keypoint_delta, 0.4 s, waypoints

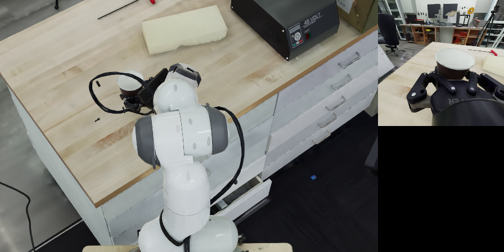R -199 1480 1154, -74 32 59, 62 -1 78, 76. Camera 1777, 0 83 56, 100 0 0

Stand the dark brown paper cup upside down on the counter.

R549481502518529510484450500
